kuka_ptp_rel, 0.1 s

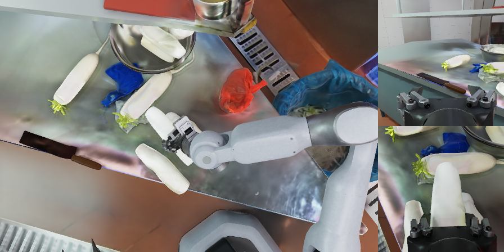R joints -124 -49 89 111 156 -17 49, 533 -102 132, 47 11 -87, 10 -99 -7, 64. L joints 100 -63 -73 -136 -41 34 22, 412 321 187, 92 -27 -27, -28 -96 1, 90. Camera 323 -23 1260, 17 -12 -98, -59 -81 0

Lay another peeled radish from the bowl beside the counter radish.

R: PTP_REL {A1 -3.25, A2 0.28, A3 1.19, A4 0.37, A5 -1.30, A6 0.80, A7 0.61}
R: GRIP(23.0)
